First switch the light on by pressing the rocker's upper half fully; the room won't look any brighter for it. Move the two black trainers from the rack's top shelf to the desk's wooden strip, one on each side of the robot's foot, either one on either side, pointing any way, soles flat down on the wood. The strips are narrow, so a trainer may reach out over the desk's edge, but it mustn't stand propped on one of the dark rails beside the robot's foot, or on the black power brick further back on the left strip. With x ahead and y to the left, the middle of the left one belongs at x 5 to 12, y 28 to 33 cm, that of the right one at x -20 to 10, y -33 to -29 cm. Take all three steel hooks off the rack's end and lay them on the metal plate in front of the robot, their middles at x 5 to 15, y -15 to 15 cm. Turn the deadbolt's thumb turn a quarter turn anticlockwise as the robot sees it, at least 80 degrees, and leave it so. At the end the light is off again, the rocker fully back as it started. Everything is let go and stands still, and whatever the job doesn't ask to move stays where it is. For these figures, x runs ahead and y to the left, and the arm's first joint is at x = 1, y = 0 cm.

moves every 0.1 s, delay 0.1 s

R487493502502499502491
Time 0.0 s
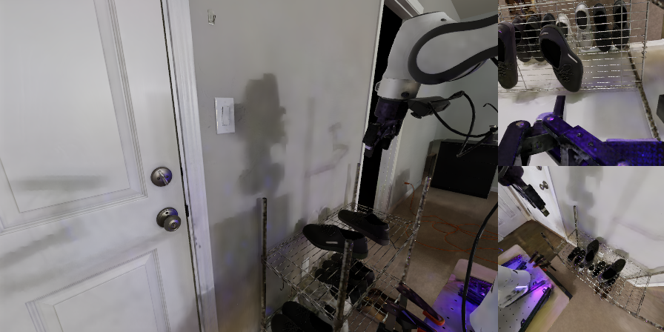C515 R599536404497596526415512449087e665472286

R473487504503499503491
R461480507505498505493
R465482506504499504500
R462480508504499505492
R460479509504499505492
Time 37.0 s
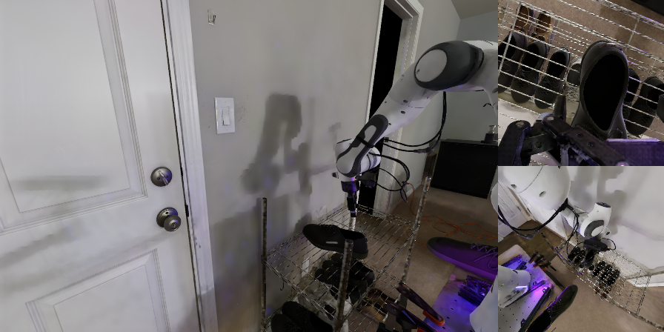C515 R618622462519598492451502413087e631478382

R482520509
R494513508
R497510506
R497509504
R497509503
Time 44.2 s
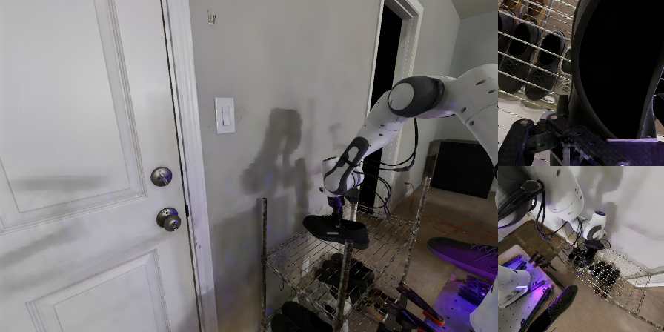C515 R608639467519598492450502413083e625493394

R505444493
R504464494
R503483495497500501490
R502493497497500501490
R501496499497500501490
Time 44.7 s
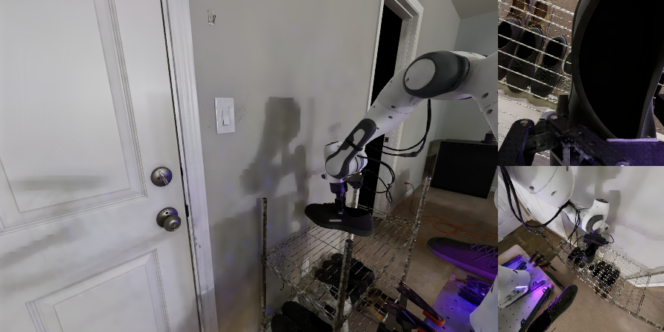C515 R609624465519598492450503413083e627482386

R500495502497500501490
R500494504
R500494505
R499495506
R499497505
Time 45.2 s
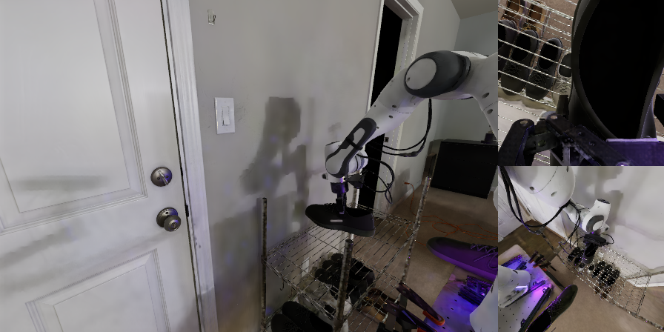C515 R610623464518598489450500413083e627482386

R499499502
hold
R500502500
R500502500
R500502500
R500502500
R500502500
R500502500
R500502500
R500502500
R493487484500501500490
R485471468501503500490
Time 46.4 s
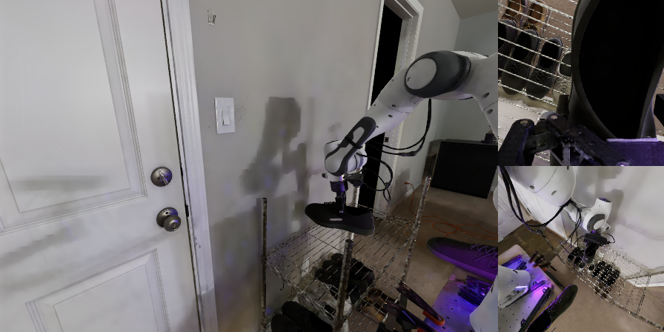C515 R609622465518598489450500413083e627481385

R479455453501504500490
R478442441501505499490
R486451451501504499490
R489450449502504499490
R490451447502505499490
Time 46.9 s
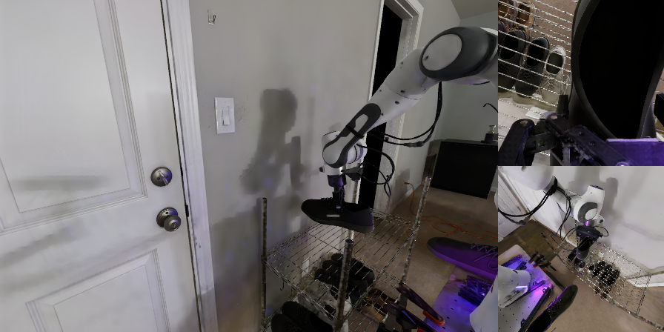C515 R601610453517598488448498414083e627472374

R487448441502506499490
R484444437502506499490
R483441435502506498490
R484440435502506498490
R485442436503506498490
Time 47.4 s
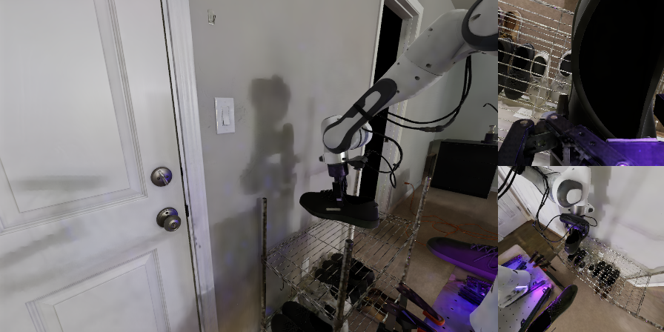C515 R593593434516598486444497417083e628462355

R485445437503506499490
R488455442504506499490
R491464446504505499490
R493472451503505499490
R493479453503506499490
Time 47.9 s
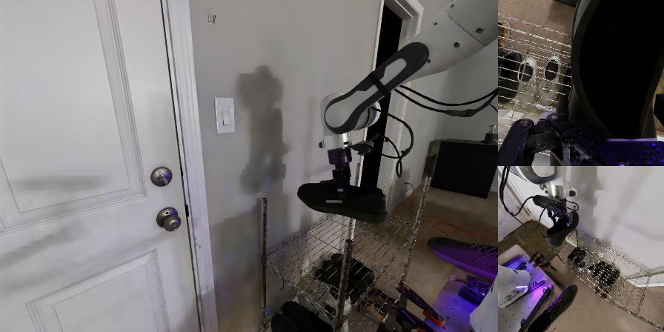C515 R584575414516598485441498419083e631457333

R492483453503506499490
R492485454503506499490
R491489453503506499490
R491492452503506500490
R491494452504506500490
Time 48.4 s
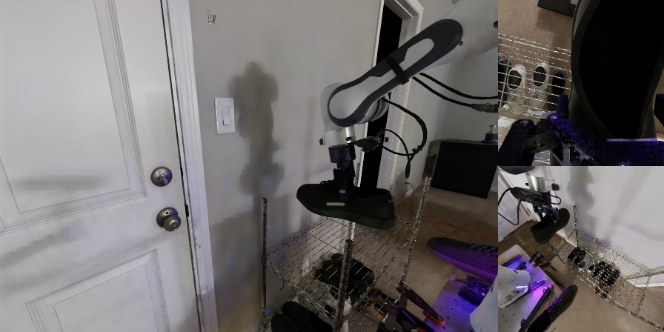C515 R578570397516597484438497421083e634457320

R496496465504505500490
R497496465504505499490
R496497464503505499490
R493497459503506500490
R495497467503505500490
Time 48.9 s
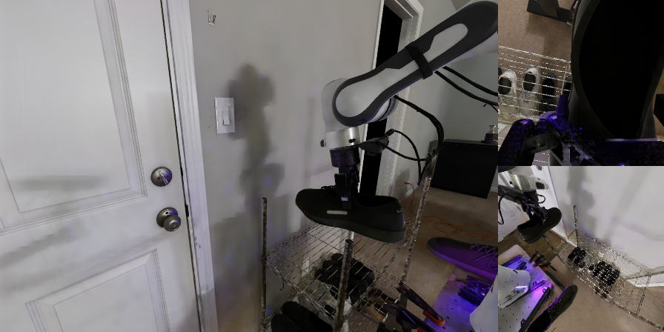C515 R574569382516597484436498423083e638458311

R495497466504505500490
R494497464504506500490
R492498459503506500490
R495498469504505499490
R495498468504505499490
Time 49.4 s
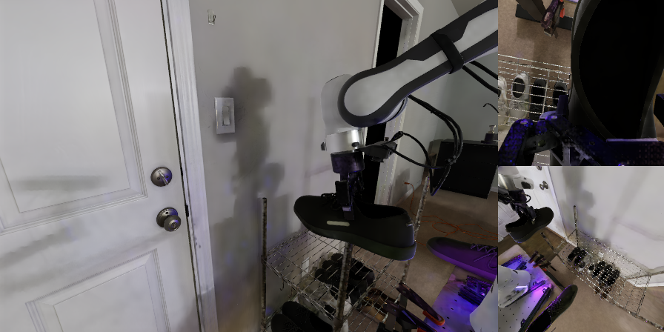C515 R569569367516597483434497425083e641460304

R494498466504506500490
R492498461503506500490
R495498470503506500490
R497501469503506500490
R498503467503506500490
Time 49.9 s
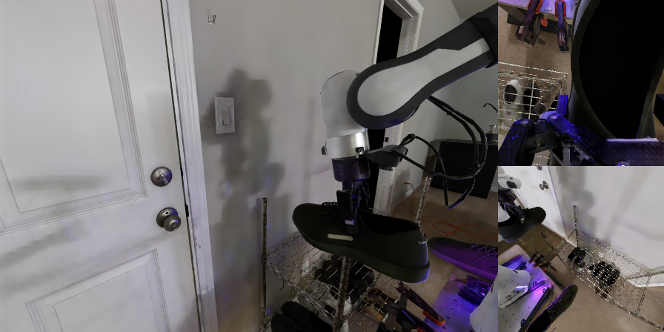C515 R564569353516597483433498426083e645461300

R497506463503506500490
R499509460504505500490
R501512459504505500490
R503514462504505501490
R505519466504505501490
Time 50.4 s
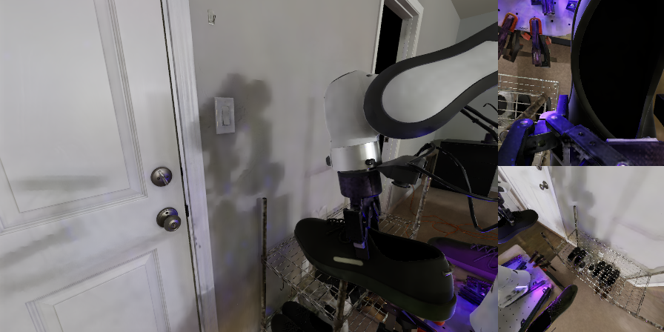C515 R562572336517597482431498428083e649463296

R506523469505505502490
R506526470505505503490
R508529471506505503490
R509530472506505503490
R509530474506504503490
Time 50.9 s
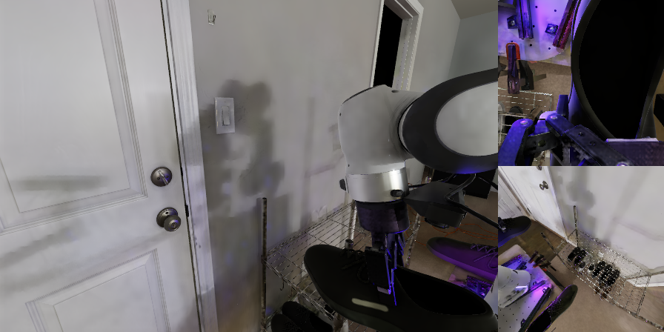C515 R565581320518597481430499428083e654465294

R506522485505504503490
R506522485505504503490
R505524483505505504490
R506528477504505503490
R505524483504504503490
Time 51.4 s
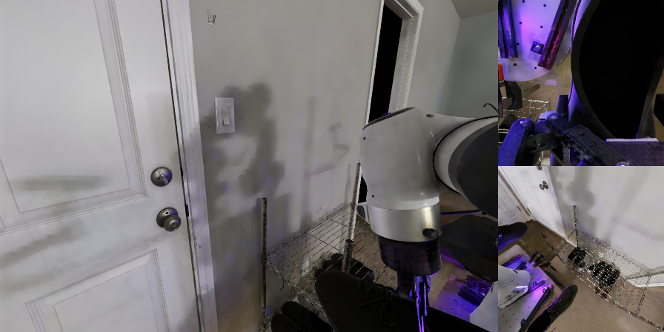C515 R568589308517597482430499428083e657466294

R505526483504504502490e500501499
R504528481504504503490e495498501
R504530480504504503490
R504534483504504502490
R503535487503504502490
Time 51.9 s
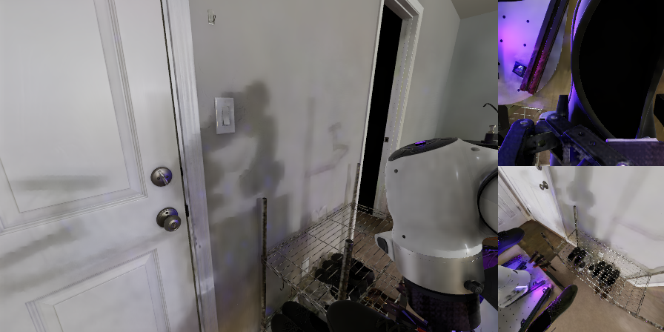C515 R572599297517597483430500428083e656465294

R501528494502504502490
R500527499502504502490
R497525504502505502490
R496524506502505502490
R496518507502505501490
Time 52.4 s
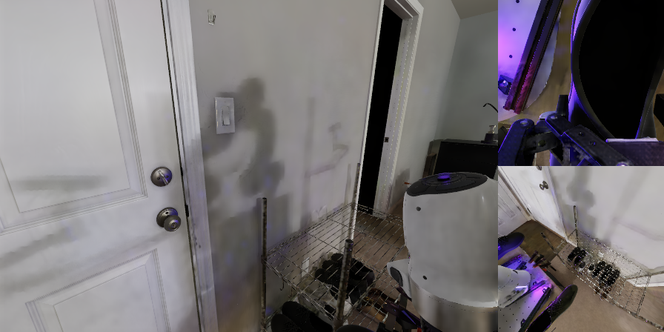C515 R574608292516597484431500428083e648463297

R497516507501504501490
R496514508502504501490e477497507
R495514508502504502490e478498506
R495513507502503502490
R494512506502503503490
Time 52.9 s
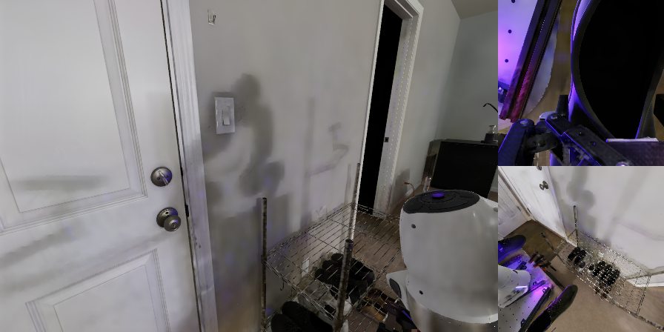C515 R575614292517597484430501429083e640461300

R493511506502503503490
R493510506502503503490
R494507507502503502490
R494504507502503502490
R494503508502502502490
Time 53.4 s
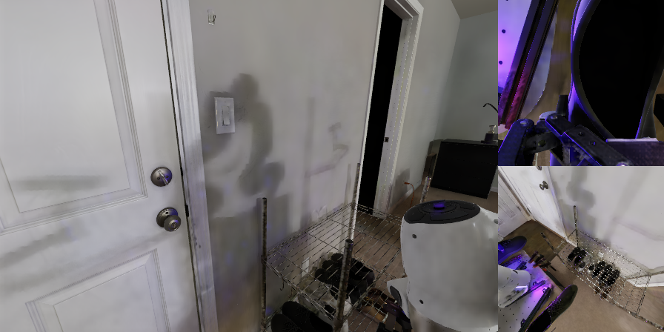C515 R575617291517597483429500430083e634460303

R493502509503502503490
R493501509503502503490
R495501509503501502490
R498501507
R500501505
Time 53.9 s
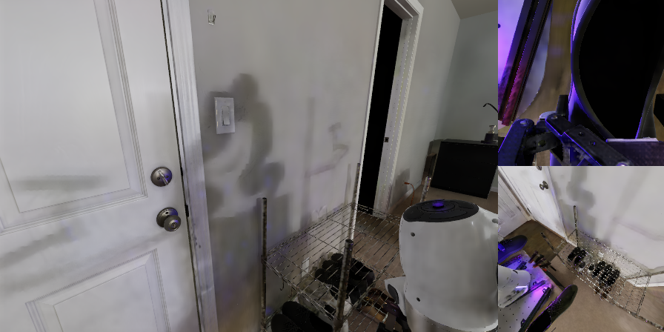C515 R573617293514598484428499430083e633460304

R502502503
R502501502
R502501501
hold
hold
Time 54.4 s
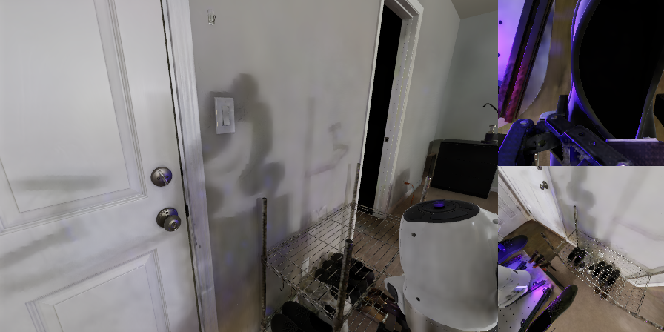C515 R573617293514598485428500431083e632460304

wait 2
R500505500
R500510500
R501509499
R501506497497501499490
R501502496497501499514
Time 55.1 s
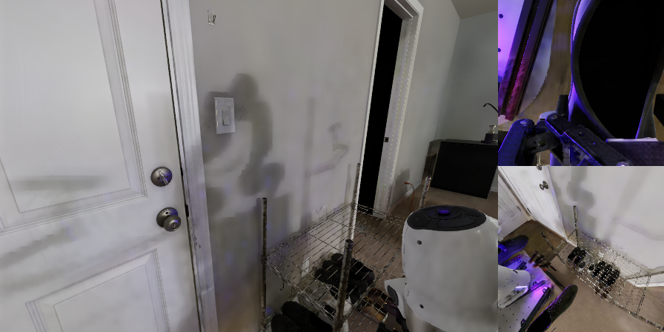C515 R573619294514598488429501430083e628460307

R500501497
R500500498
hold
hold
hold
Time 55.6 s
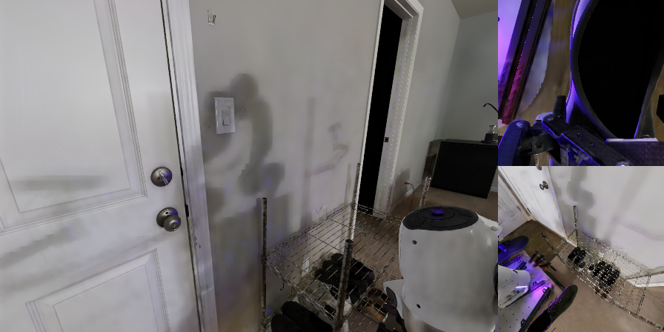C515 R573620294514598486428500431087e627460309

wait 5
R501488499
R501476499
R498462501
R493450503501498503500
R488437507502498504500
R487428510501498505500
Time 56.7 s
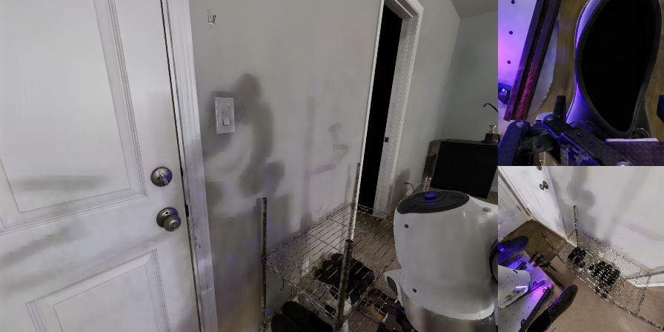C515 R574612294518597484427502432087e640461301

R490444508501498504500
R495463506501498504500
R501481503501498502500
R504491501
R504494500
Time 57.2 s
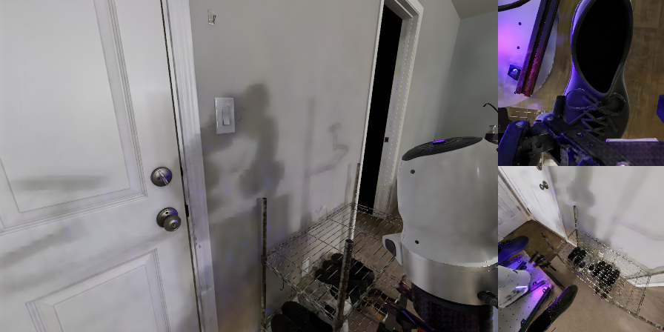C515 R570597296514598486427500432087e660467292

R504495500
R503496500
R503497500
R502499500
hold
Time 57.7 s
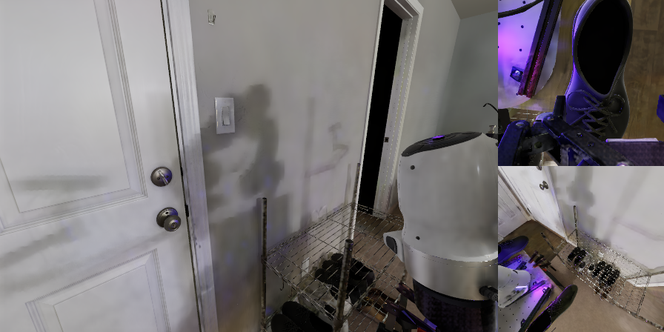C515 R571596296515598485427500431087e661468292

hold
hold
hold
hold
hold
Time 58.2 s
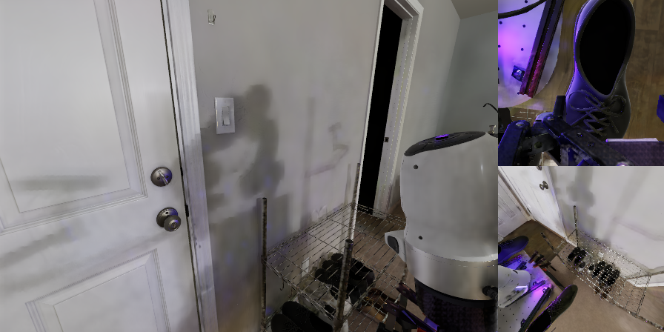C515 R571596296515598485428500431087e662468292

hold
R499500499e498499501
R496498497499501499500e495496504
R493495493498503499500e490493509
R488491489498505498500e484488515
R482487484497508496500e475483523
R475485480496511494500e465479530
R469483479495514493500e455476537
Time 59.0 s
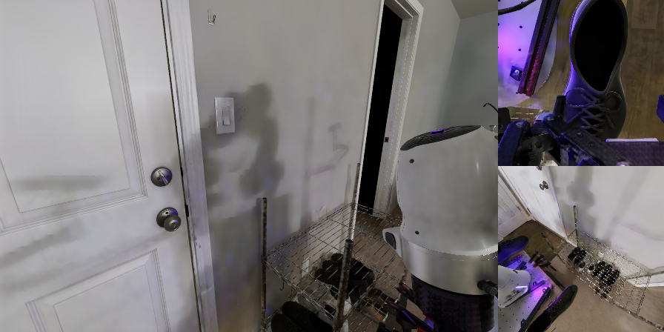C515 R569594295515598484425500433087e660466295

R464484481495516492500e446475543
R458485485495519491500e439476549
R452489490496521490500e431479552
R446495497497523489500e424484555
R441503506499526489500e417490557
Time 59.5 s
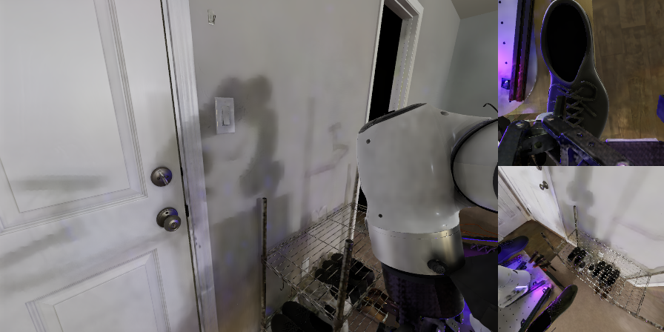C515 R558586293518596479414505449087e647460307

R437513515501528488500e412497558
R435524525503530487500e408506557
R434537534506532487500e404515554
R435549544509533486500e403524550
R439561553513533486500e404534546
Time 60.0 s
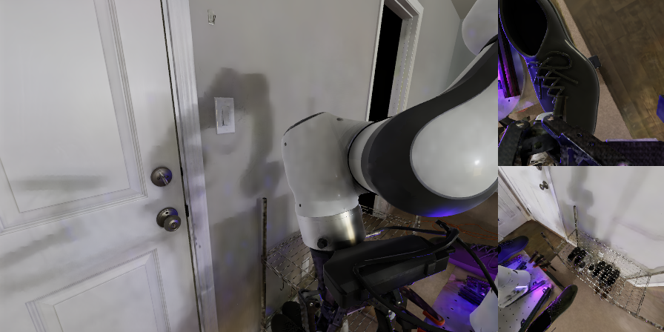C515 R539589305523594477404519482087e623459324

R444571562515533486500e406542543
R451581569518533487500e410550538
R459588575521532488500e415557533
R468592579524530488500e420562527
R476593582527528489500e426566522
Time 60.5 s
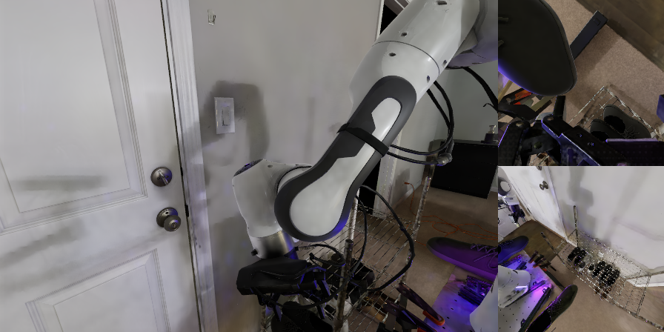C515 R526612334532594488410535526087e595471338

R483592583529525491500e433569516
R489588583530523492500e440570512
R495583582530519494500e447570508
R498576579530516495500e454569505
R500568574529513497500e461566502
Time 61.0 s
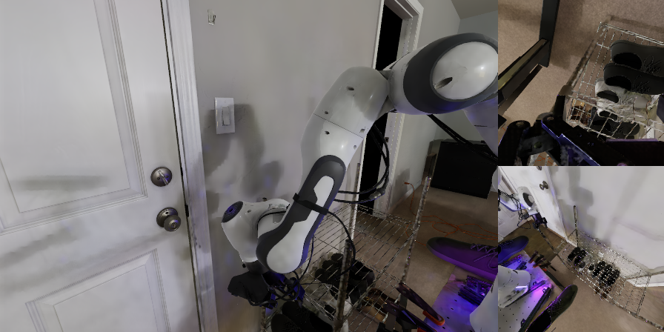C515 R527640369545589510428529563087e575491344

R500560568528510498500e467562500
R500553560525507500500e472557498
R498545550522505501500e477552497
R497539540519503501500e482545496
R495532529515501502500e486537496
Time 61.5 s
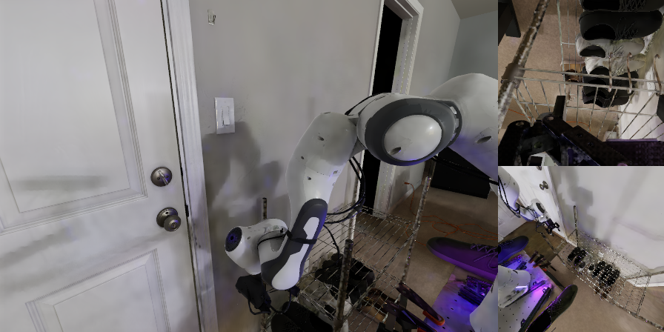C515 R533655396552579532437510577087e566508346

R492526517510500502500e489529496
R490520506506500503500e492521496
R489517500503499503500
R490515496502499503500
R491514495501499503500
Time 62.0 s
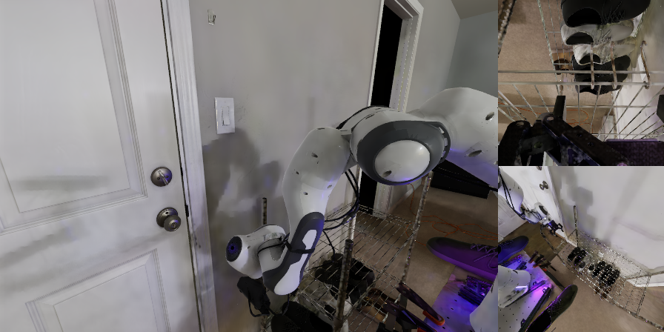C515 R533659403553576539439502579087e564514345

R492514495
R493515495
R494514495
R496511496
R497506498
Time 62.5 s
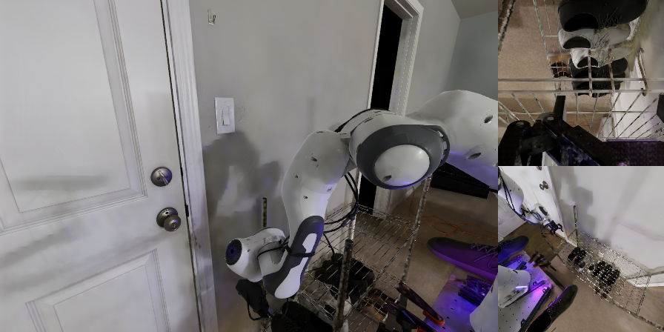C515 R532662402551576540438500579087e563516345

R498502500
R499499501
R500497501
R501498501
R502498500
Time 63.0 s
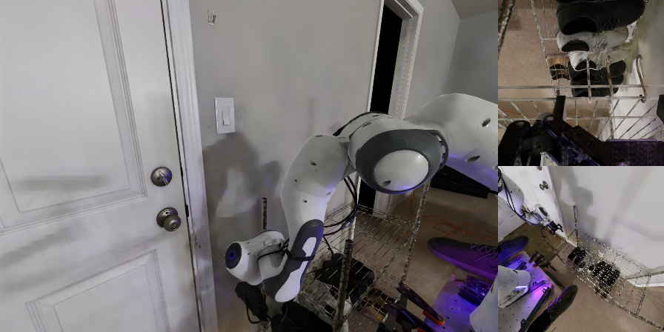C515 R531663402550576540438500578087e563517345

R502498500
R502498500
R502498500
R501498499
R501498499
R501498498
R501498498
R510510499499500500460
R519523500499500499460
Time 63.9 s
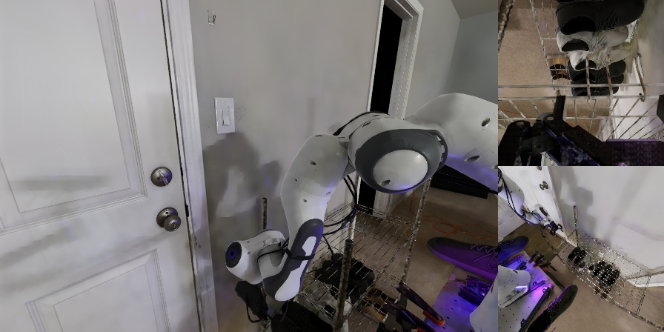C515 R531663403550576540438499578086e563517345

R524531501499500499460
R524536504500500500460e494523497
R521538506501500500462e493527495
R514528506501500500472
R511525506501500500483
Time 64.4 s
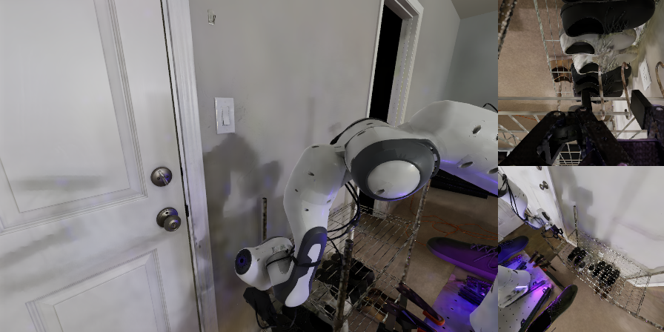C515 R538672404551577539437501578038e562521346

R507522505502501501493
R506521506e494522489
R504517505e494520487
R503516505
R501515504
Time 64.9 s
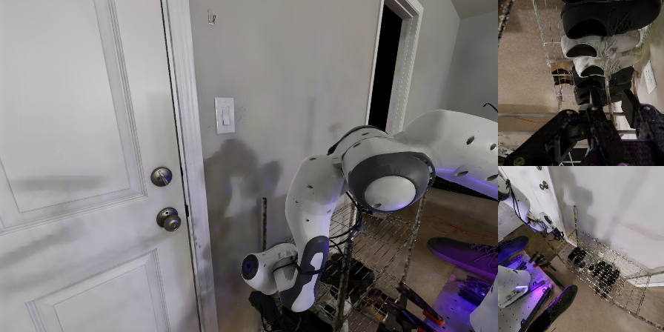C515 R542677405550577539438500578026e561526346

R501515504
R501515506
R501515507
R501516507e496521489
R499514506e496520488
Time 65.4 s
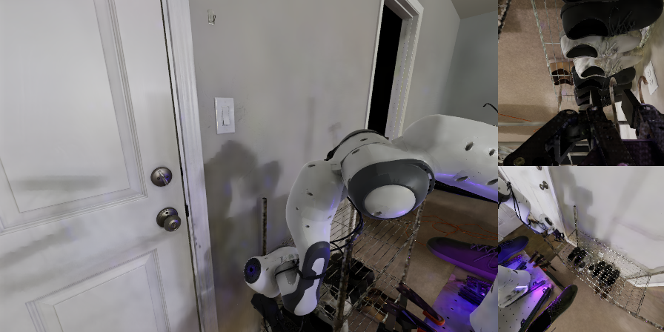C515 R544680406550577540438500578026e560528345

R498511505
R496509504
R495507503
R495507503
R496506504
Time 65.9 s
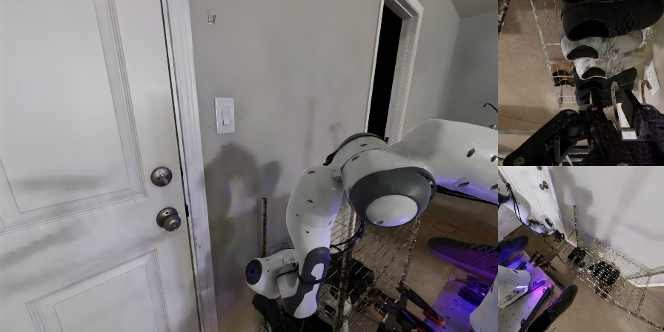C515 R545682406551577540439500579026e560530343

R497506503
R498505502
R499503501
hold
hold
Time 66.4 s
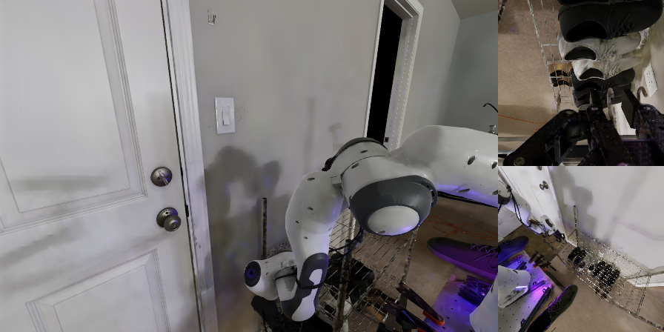C515 R544684407550576541438500578026e559533342

hold
hold
hold
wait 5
R501499499499500500473
R501499499499500500473
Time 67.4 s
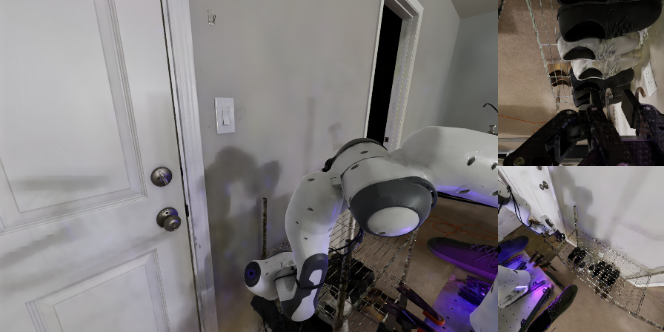C515 R543684408550576541438499578025e559533342

R501499499499500500476
R501499499499500500486
R501499499499500500494
R501499499499501500494
R501499498499501500494
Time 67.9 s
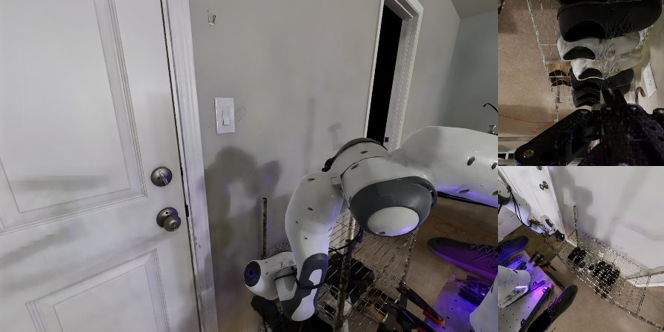C515 R543684408550576541437500578005e559533342

R501500498
R501500497
R501500497
R501500498
R500489497
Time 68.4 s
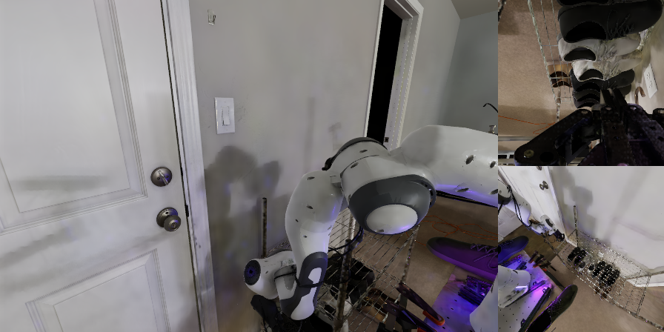C515 R543684408550577540438500578005e560532342

R498478497
R491457493
R486439489
R490447489
R496462490
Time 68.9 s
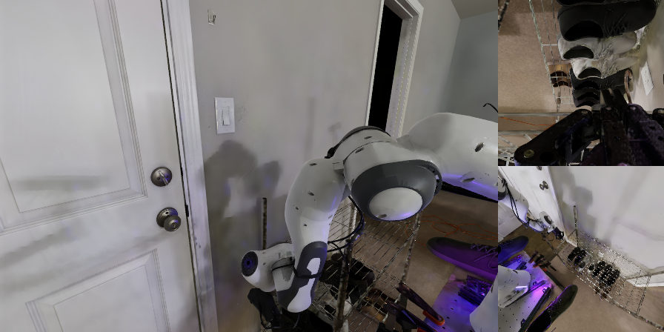C515 R540674406549578539438500578005e560526342

R504480494502500497494
R508493497502500497494
R508499499502499497494
R505499501502499497494
R502498502502499498494
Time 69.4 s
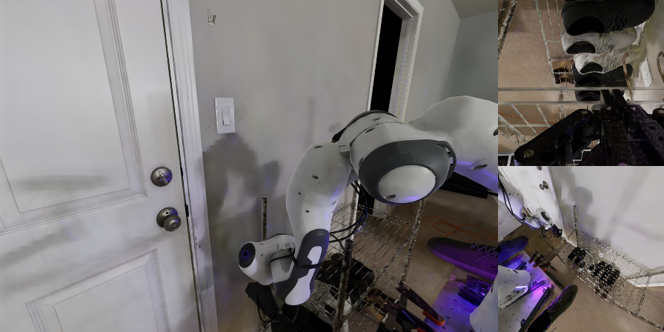C515 R539668404550578538438501579005e561518340

R499498503503499498494
R499498504
R498499505
R498501505
R498502504
